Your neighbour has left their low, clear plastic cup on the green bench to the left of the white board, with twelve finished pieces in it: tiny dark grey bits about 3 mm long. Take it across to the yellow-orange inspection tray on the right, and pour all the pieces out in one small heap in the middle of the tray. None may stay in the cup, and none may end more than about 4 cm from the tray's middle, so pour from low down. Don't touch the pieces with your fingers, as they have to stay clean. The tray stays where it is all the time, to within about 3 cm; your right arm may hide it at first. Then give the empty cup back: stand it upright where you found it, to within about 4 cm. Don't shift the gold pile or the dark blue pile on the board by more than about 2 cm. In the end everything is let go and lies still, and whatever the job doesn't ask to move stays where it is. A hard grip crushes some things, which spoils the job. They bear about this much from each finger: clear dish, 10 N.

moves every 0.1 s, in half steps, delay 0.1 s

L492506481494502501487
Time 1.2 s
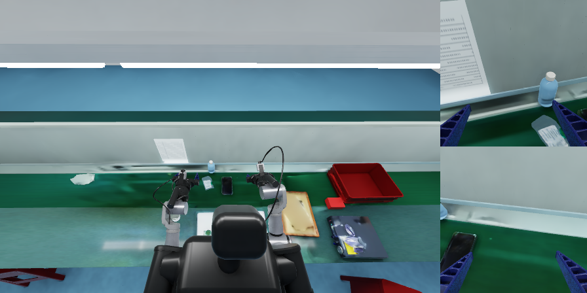C550 R562751404487559580599499516103e574742296 L451748406513523596599503486103e441748275

L483512461488502502487
L465524431482504503492
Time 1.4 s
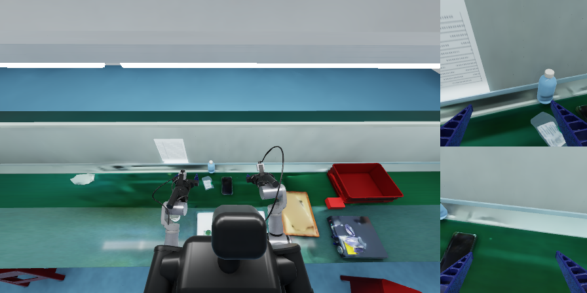C550 R562751404487559580599499516103e574742296 L451749403514526595599503484096e440748274

L459532410476506504500e413478437
L448542396471506507500e405466426
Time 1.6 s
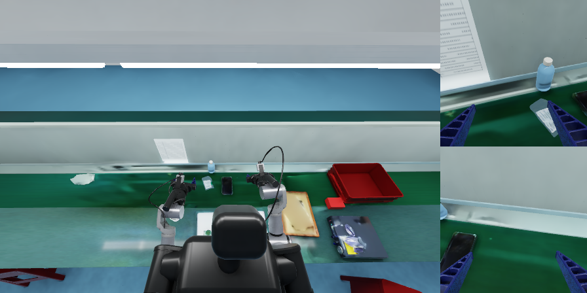C550 R562751404487559580599499516103e574742296 L447752395516533593598502483091e435747269

L453548391471508507500
L449554389471506505500
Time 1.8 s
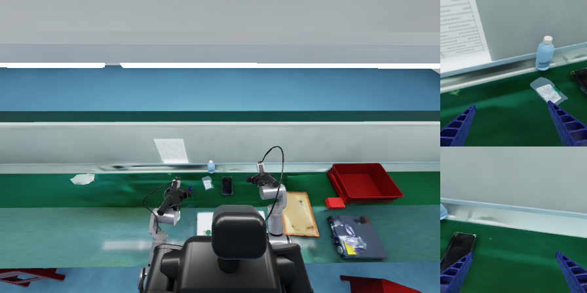C550 R562751404487559580599499516103e574742296 L442756385518543588598502479091e425744261

L447558390471506507500
L449562391471506507500
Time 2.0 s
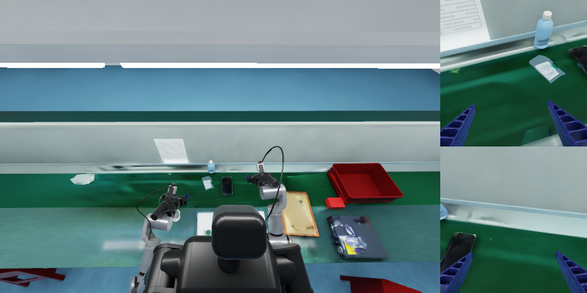C550 R562751404487559580599499516103e574742296 L438762373519553583597502477091e420740253

L449568391471506505500
L453566401472506505500
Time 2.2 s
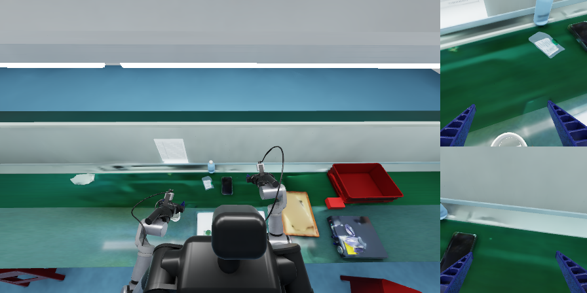C550 R562751404487559580599499516103e574742296 L433768362520561576597501474091e415735246

L455562411475504507500
L468548435481502506500
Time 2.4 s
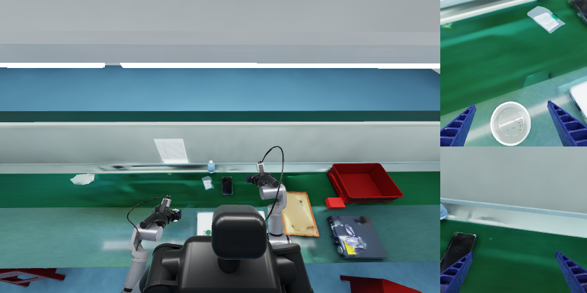C550 R562751404487559580599499516103e574742296 L428776351520570568596500471091e412730239

L477536453486502503500
L487518476494502501500
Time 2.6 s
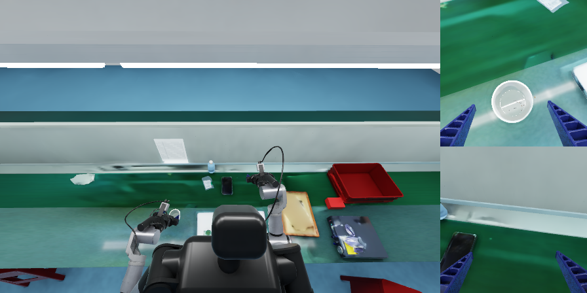C550 R562751404487559580599499516103e574742296 L426779347520573565596500471091e412728237

L490508492
hold
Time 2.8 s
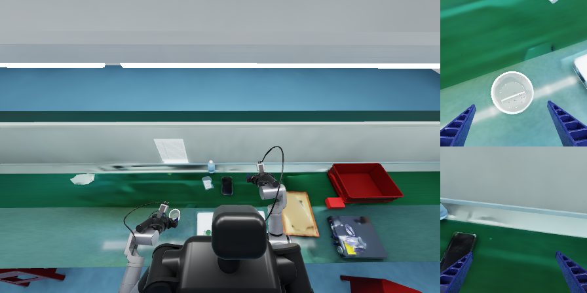C550 R562751404487559580599499516103e574742296 L425781345520574564595500470091e411727236

hold
hold
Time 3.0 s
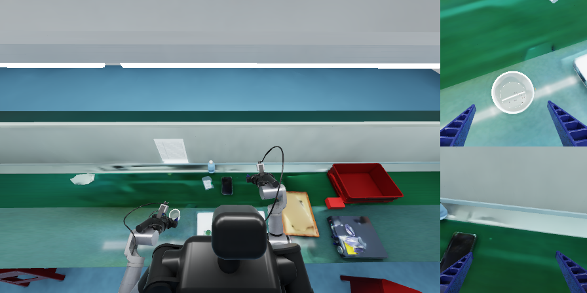C550 R562751404487559580599499516103e574742296 L425781345520574564595500470091e411727236

hold
L503514508
L506528513
L512542522500500498495
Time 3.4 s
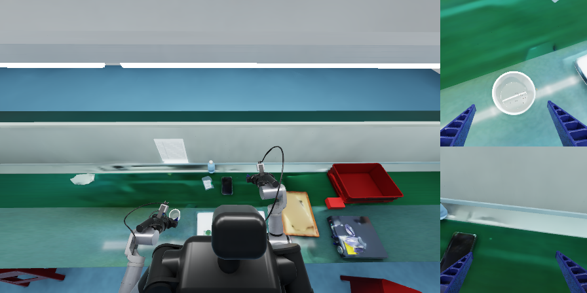C550 R562751404487559580599499516103e574742296 L425783346520574564595500470091e412728237

L511550526500500498495
L511548524500500500495
